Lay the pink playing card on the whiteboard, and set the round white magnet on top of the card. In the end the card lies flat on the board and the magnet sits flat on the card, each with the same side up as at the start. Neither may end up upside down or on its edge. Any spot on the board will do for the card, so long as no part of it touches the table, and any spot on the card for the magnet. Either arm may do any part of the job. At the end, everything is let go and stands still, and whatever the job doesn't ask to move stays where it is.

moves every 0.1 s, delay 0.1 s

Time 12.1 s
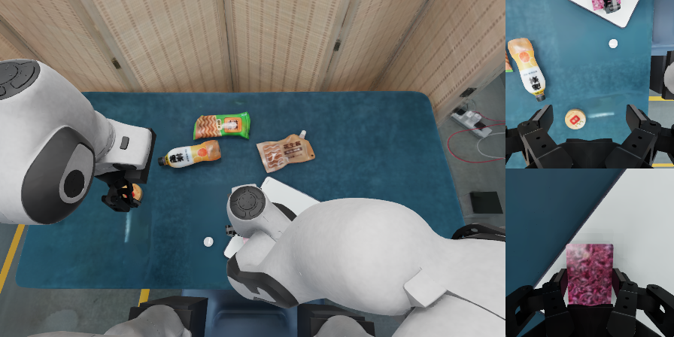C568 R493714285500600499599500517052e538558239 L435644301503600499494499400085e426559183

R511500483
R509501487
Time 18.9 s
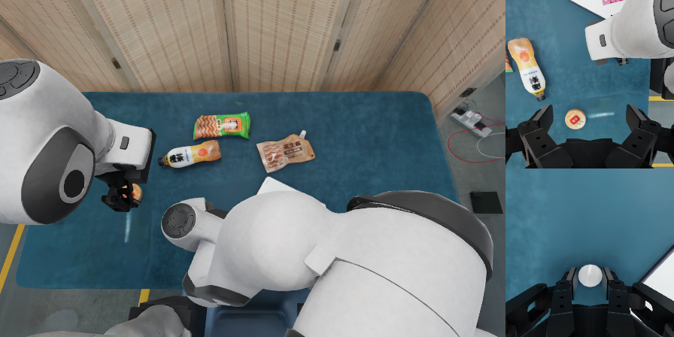C568 R460718279500600500599500516030e524567248 L435644301503600499494499400085e426559183

R501498499
R501498500500500500494
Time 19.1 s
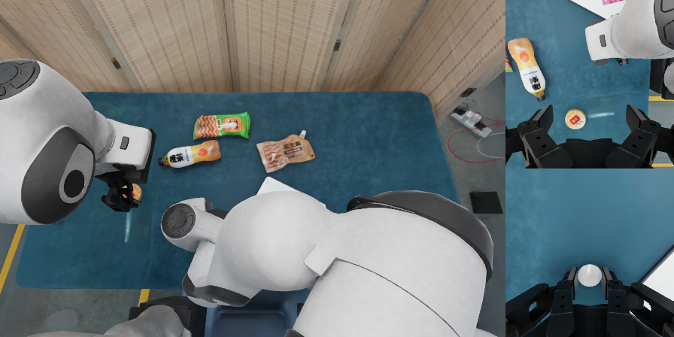C568 R460718279500600499599500516028e524567247 L435644301503600499494499400085e426559183

R501498500500500500495
R510486500500500500490
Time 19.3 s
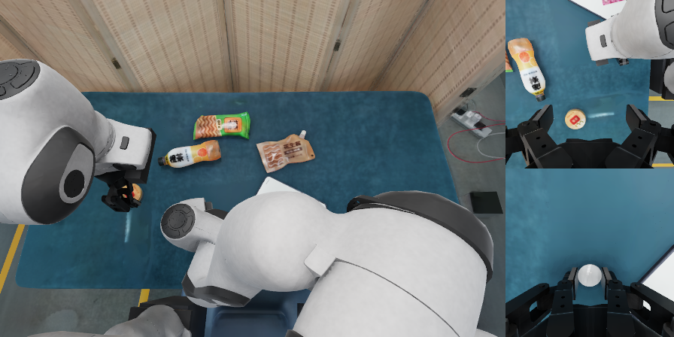C568 R460718278500600500599500517027e524567247 L435644301503600499494499400085e426559183

R518475499
R533472498
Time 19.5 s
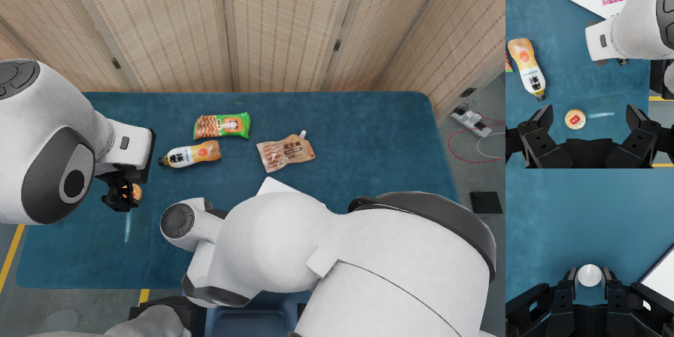C568 R460717279501600499599500516027e525566247 L435644301503600499494499400085e426559183

R545474496
R554479495
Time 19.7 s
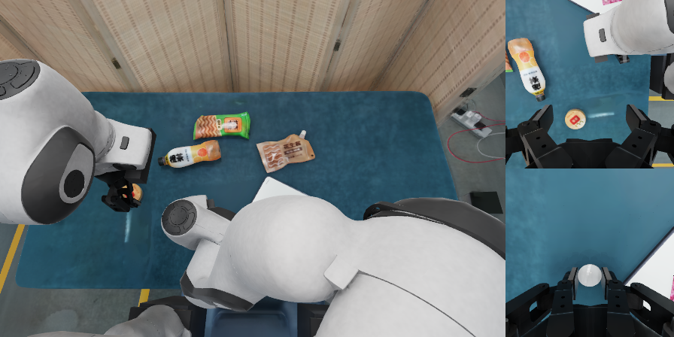C568 R463713279500600499599500515027e528563244 L435644301503600499494499400085e426559183

R557487493
R556493492
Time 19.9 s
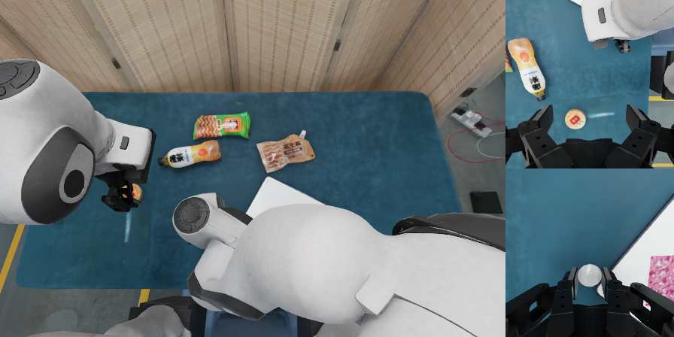C568 R468710279501600499599499515027e531561241 L435644301503600499494499400085e426559183

R553497493
R548502494502498502490
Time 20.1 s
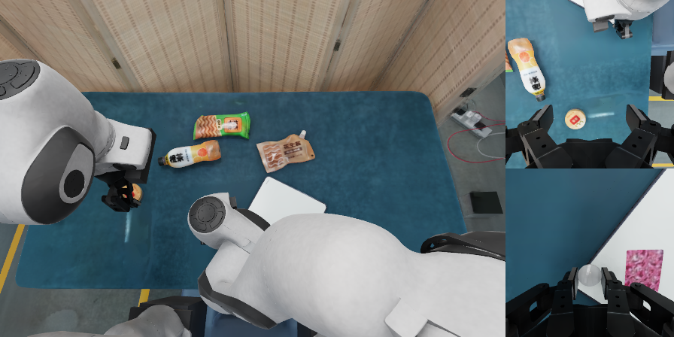C568 R476709279502600499599498515027e534558237 L435644301503600499494499400085e426559183

R541505495502498502490
R534506496502499503490
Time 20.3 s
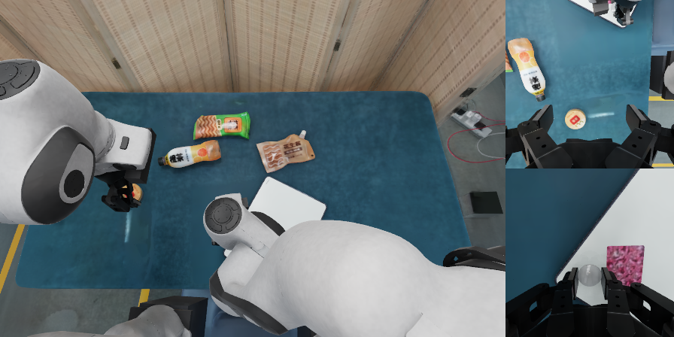C568 R485709278502600499599498515027e537557234 L435644301503600499494499400085e426559183

R527506498501499503490
R522505500501498503490
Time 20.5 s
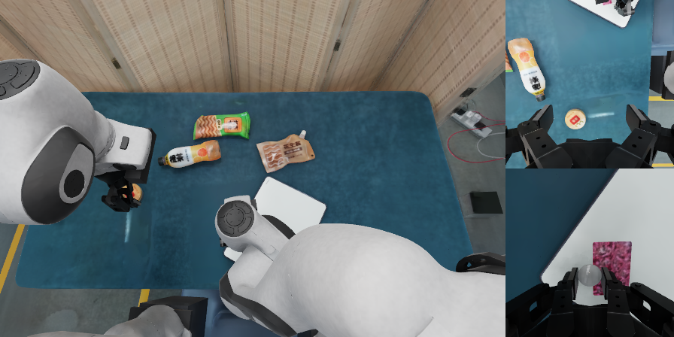C568 R490711277502600499599498515027e538556233 L435644301503600499494499400085e426559183

R517506501502498502490
R513506502502498502490
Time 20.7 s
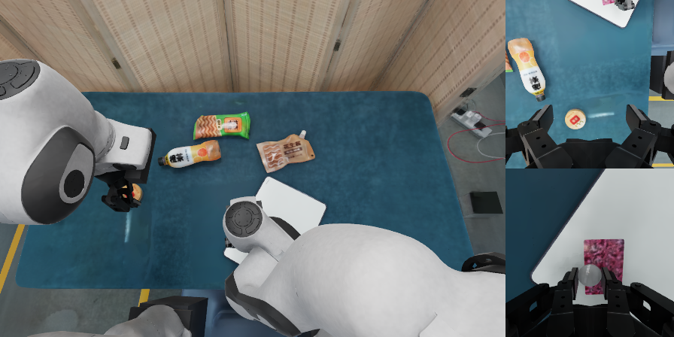C568 R493711277502600498599498515027e539556233 L435644301503600499494499400085e426559183

R511507502502498502490
R509509502502498502490
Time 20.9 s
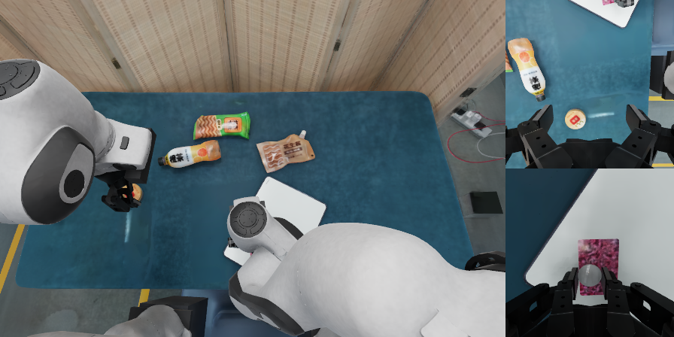C568 R495712277502600498599498515027e539556233 L435644301503600499494499400085e426559183

R508510501502498502490
R506512500
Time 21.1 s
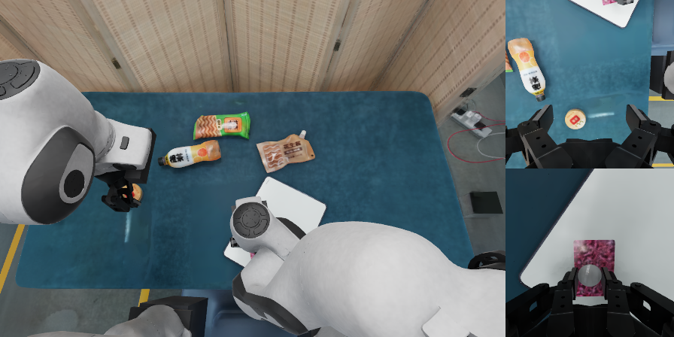C568 R496712277502600499599498516027e539556234 L435644301503600499494499400085e426559183

R503512499
R499511498
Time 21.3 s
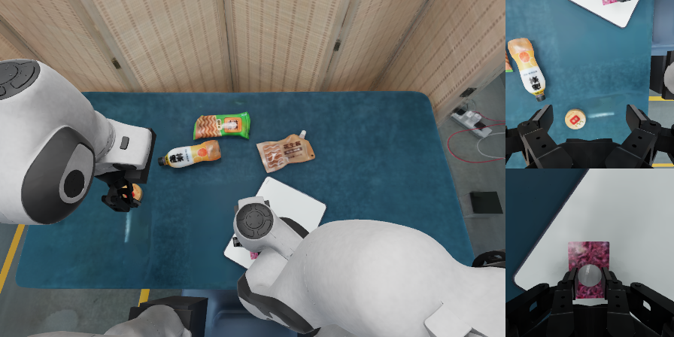C568 R498713278502600500599498516027e540556234 L435644301503600499494499400085e426559183

R497510498
R497509498
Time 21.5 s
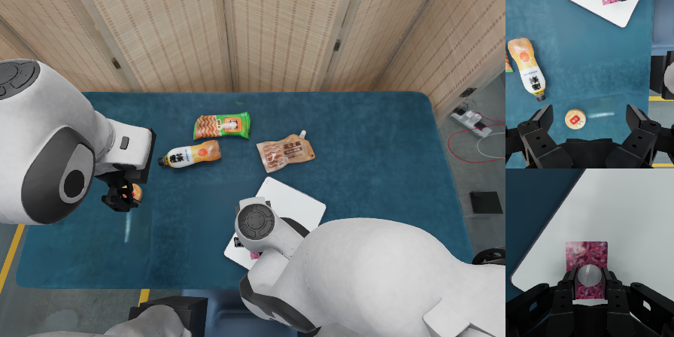C568 R498713278502600501599498516027e540556235 L435644301503600499494499400085e426559183

R497508498
R498507498
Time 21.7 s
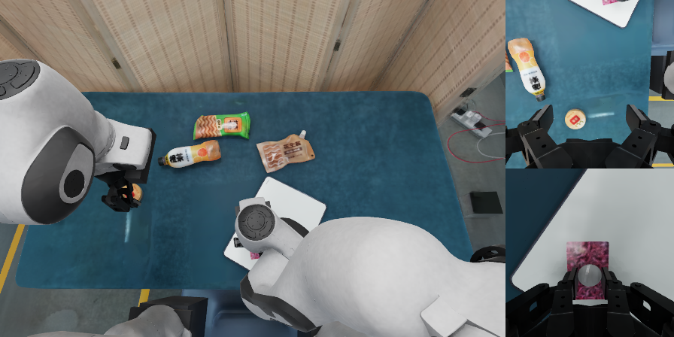C568 R498714278501600501599499516027e539557235 L435644301503600499494499400085e426559183

R499506498
R499503499
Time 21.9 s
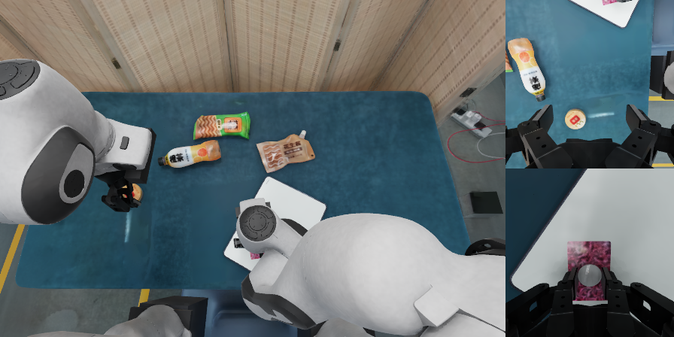C568 R498715277500600500599500516027e539557237 L435644301503600499494499400085e426559183

hold
R499498501
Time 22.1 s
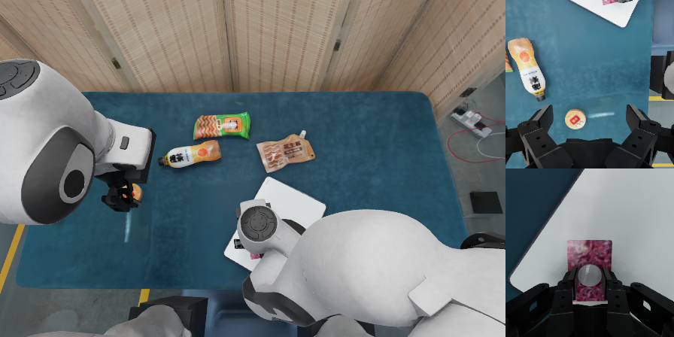C568 R498716277500600500599500516027e539558238 L435644301503600499494499400085e426559183

R499498502
R500498502
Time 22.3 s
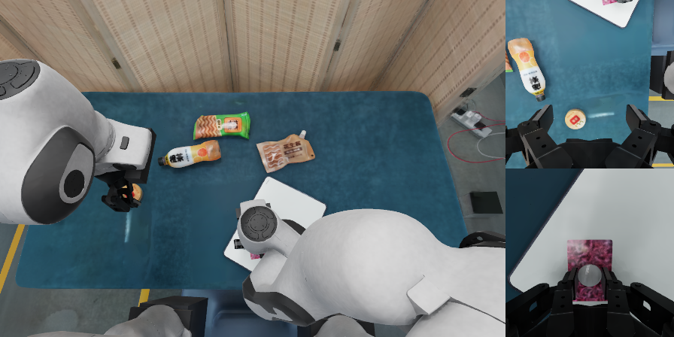C568 R498716277500600500599500516027e539558238 L435644301503600499494499400085e426559183

R500498502
R500498502
R500498502
R500498502
R500498502
R500498502
R501498501
hold
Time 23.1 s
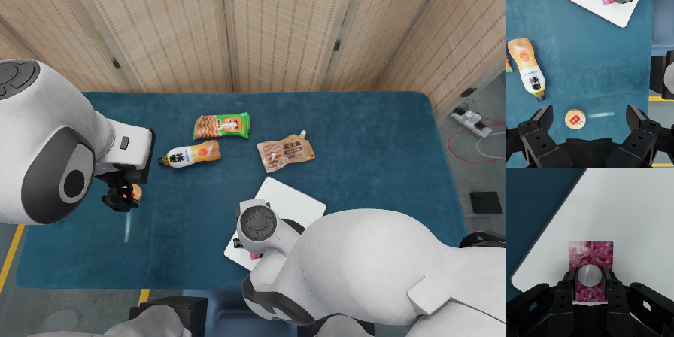C568 R497716277500600500599500516027e539558238 L435644301503600499494499400085e426559183

hold
hold
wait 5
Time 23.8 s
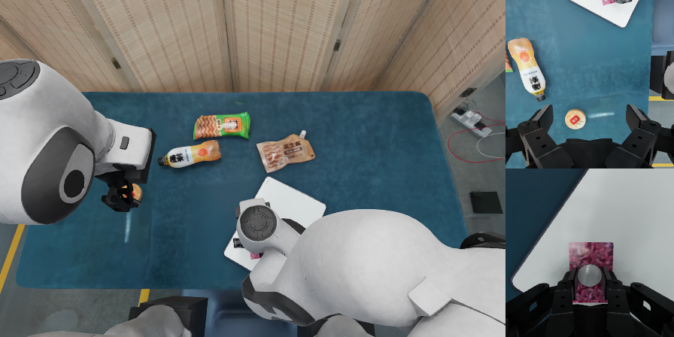C568 R497716278500600500599500516027e539558238 L435644301503600499494499400085e426559183

hold
hold
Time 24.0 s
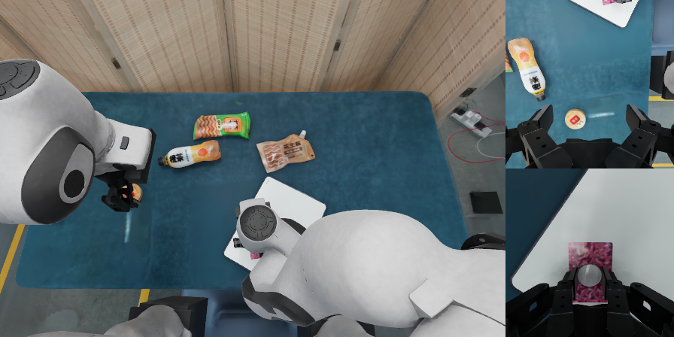C568 R497715278500600500599500516027e539557238 L435644301503600499494499400085e426559183

R500500499499500500540
R500500499499500500540
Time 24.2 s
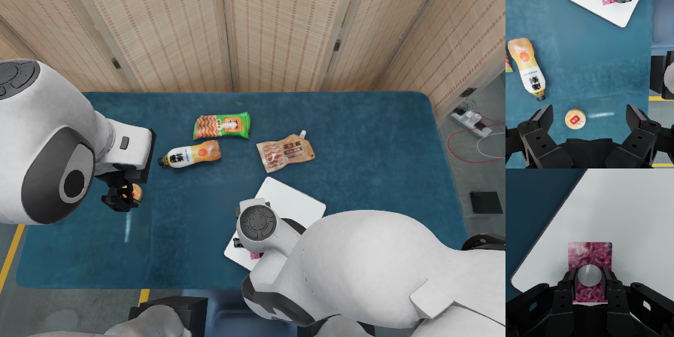C568 R498715278500600500599500516027e539557237 L435644301503600499494499400085e426559183

R500499499499500500540
R499497499500500500540
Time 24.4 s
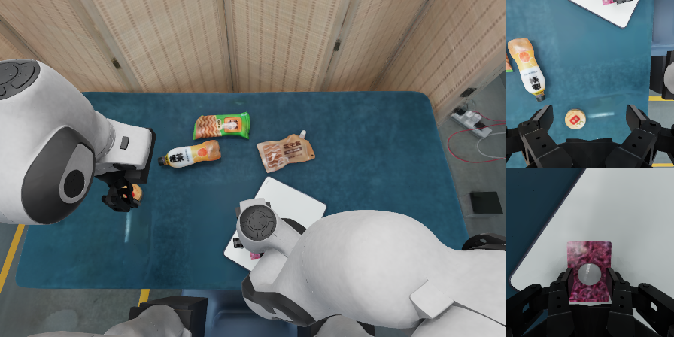C568 R498715277500600500599500516045e539557237 L435644301503600499494499400085e426559183

R499482500500500500534
R499467500500499500522
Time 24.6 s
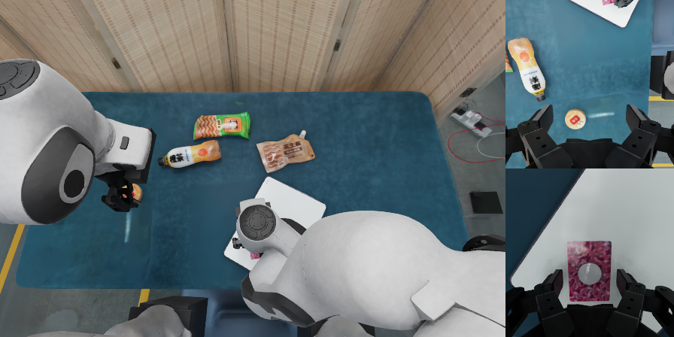C568 R498715277500600500599500515069e539557236 L435644301503600499494499400085e426559183

R501450500501498500510
R503437501
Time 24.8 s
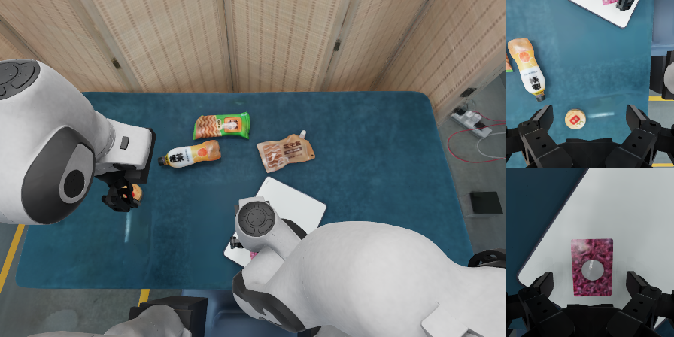C568 R497713277500600498599500514085e539556234 L435644301503600499494499400085e426559183

R505440501503498499500
R505448500503498500500
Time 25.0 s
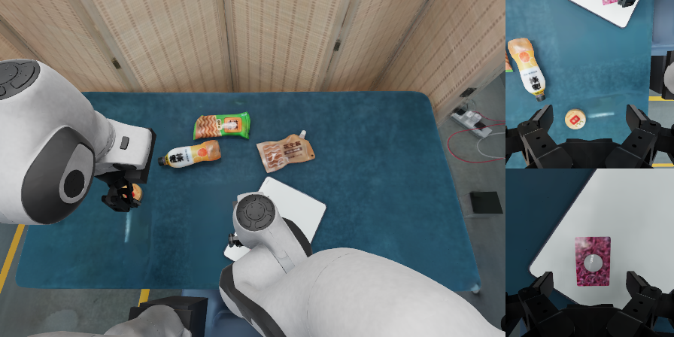C568 R496705277500600497599501515085e541553223 L435644301503600499494499400085e426559183

R503468497
R502486496
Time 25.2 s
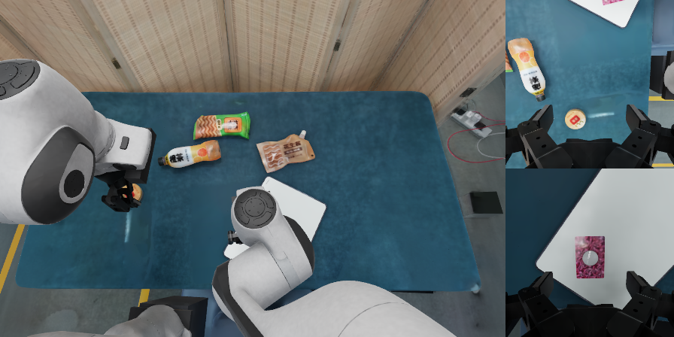C568 R497694278501600499599499515085e544552209 L435644301503600499494499400085e426559183

R501498496
R500504496
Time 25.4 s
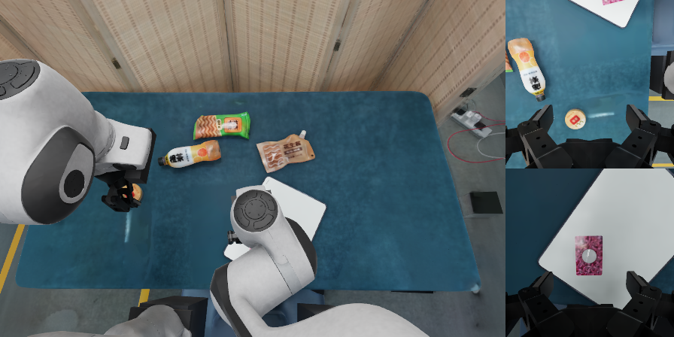C568 R498691278501600501599499516085e545552204 L435644301503600499494499400085e426559183

R499504497
R498503499
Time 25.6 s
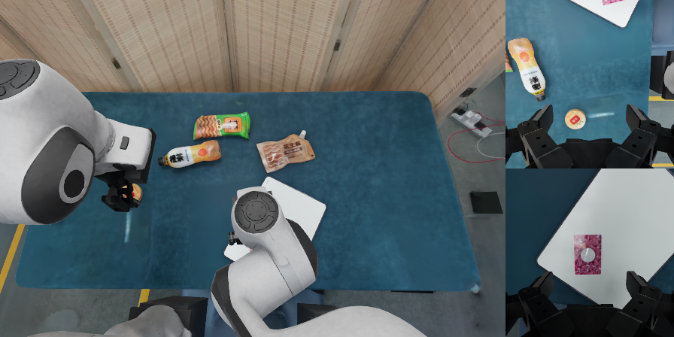C568 R498691278501600501599498516085e546552204 L435644301503600499494499400085e426559183

R498503499
R497502500
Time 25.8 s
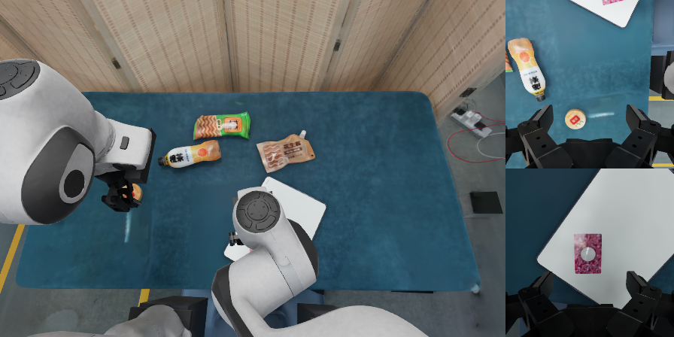C568 R498692277501600500599499516085e546552204 L435644301503600499494499400085e426559183

R497503500
R498503501
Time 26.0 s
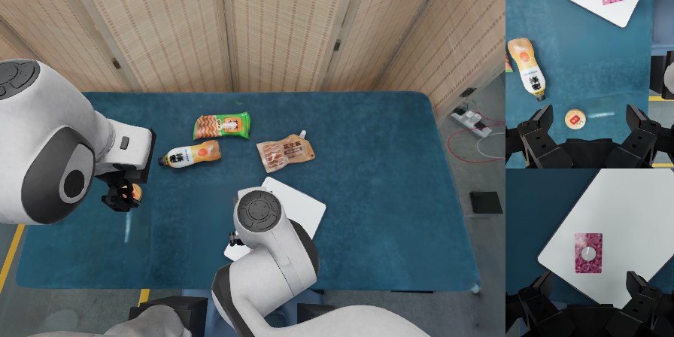C568 R498692277500600500599500517085e546552204 L435644301503600499494499400085e426559183

R498503501
R499502501
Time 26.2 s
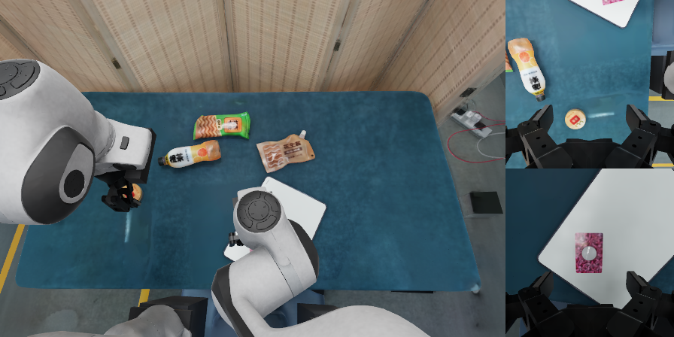C568 R498692277500600500599500517085e546552204 L435644301503600499494499400085e426559183

R499502501
R499501501
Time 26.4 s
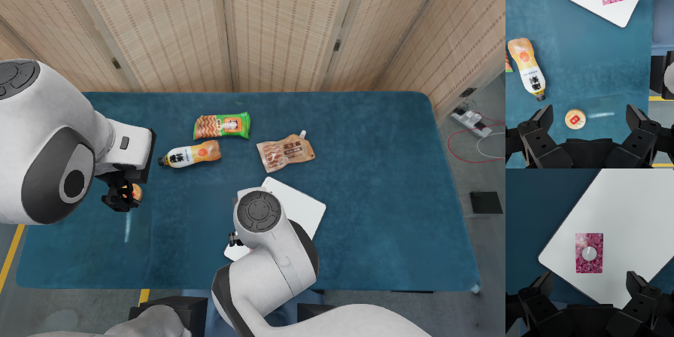C568 R498692277500600500599500517085e546552204 L435644301503600499494499400085e426559183

hold
hold
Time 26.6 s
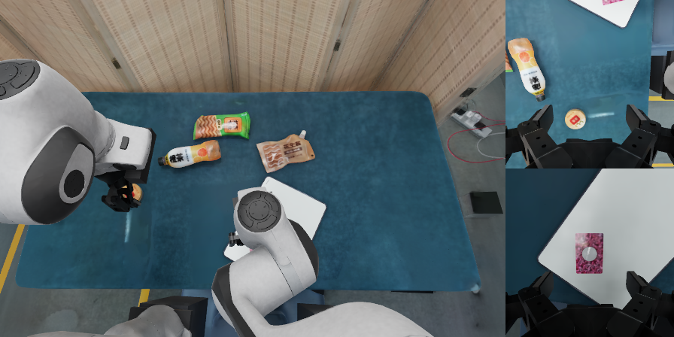C568 R498692277500600500599500517085e546552205 L435644301503600499494499400085e426559183

hold
hold
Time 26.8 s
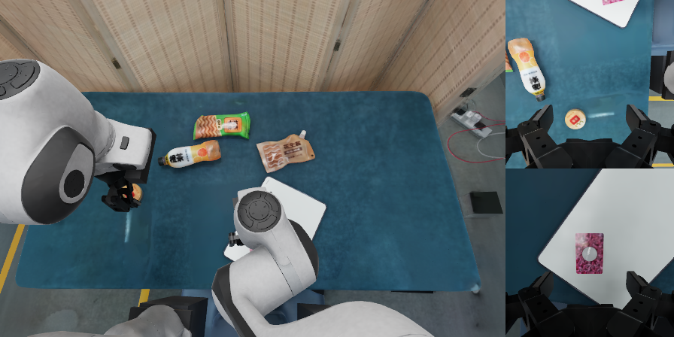C568 R498692277500600500599500517085e546552205 L435644301503600499494499400085e426559183

hold
hold
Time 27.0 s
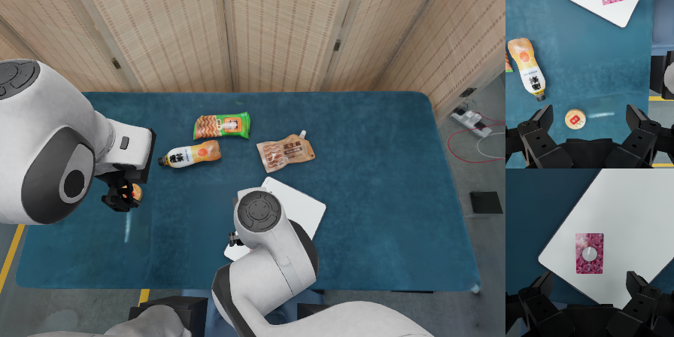C568 R498692277500600500599500517085e546552205 L435644301503600499494499400085e426559183

hold
hold
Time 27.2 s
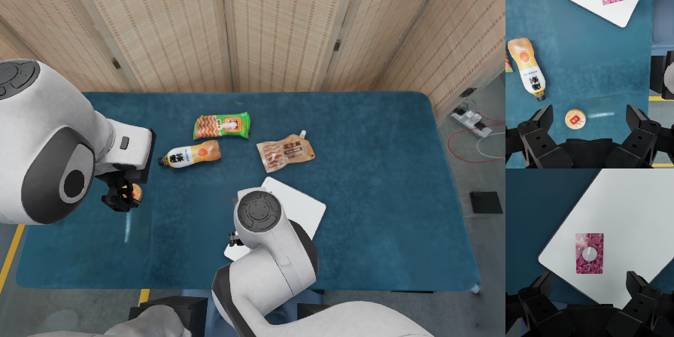C568 R498692277500600500599500517085e546552205 L435644301503600499494499400085e426559183

hold
hold
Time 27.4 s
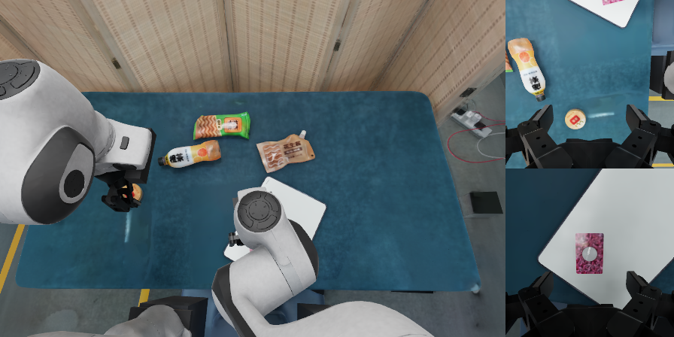C568 R498692277500600500599500517085e546552205 L435644301503600499494499400085e426559183

hold
hold
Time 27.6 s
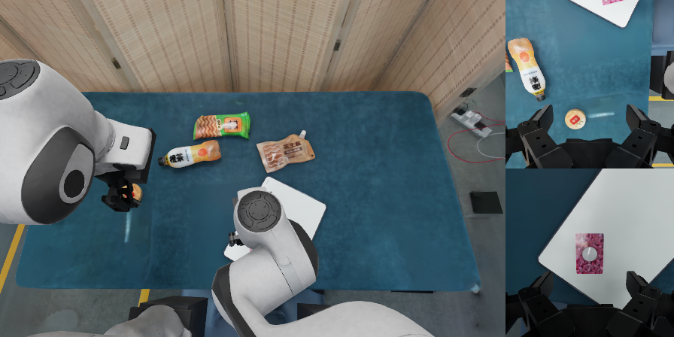C568 R498692277500600500599500517085e546552205 L435644301503600499494499400085e426559183

hold
hold
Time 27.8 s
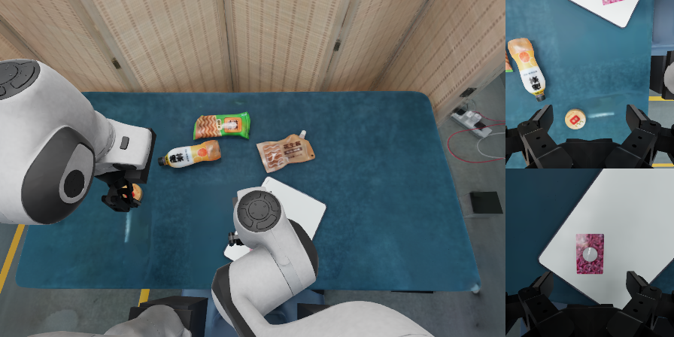C568 R498692277500600500599500517085e546552205 L435644301503600499494499400085e426559183

done
